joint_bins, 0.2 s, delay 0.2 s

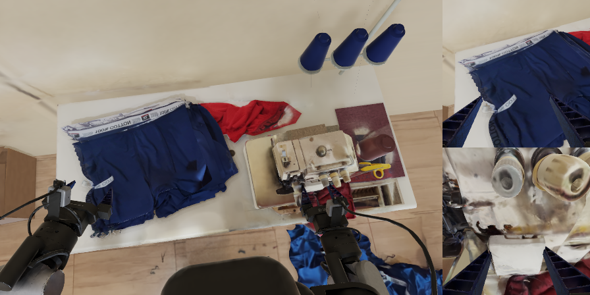R joints 46 -28 1 -123 32 -3 -34, 270 -337 78, 94 3 -34, 3 -100 0, 74. L joints 24 37 26 -143 55 60 96, 343 310 191, 78 -23 -59, -30 -95 -2, 103. Camera 189 -27 978, 26 -4 -96, -14 -99 0

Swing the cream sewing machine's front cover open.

136 138 123 130 130 113 125 157 128 128 128 128 128 128 128 255
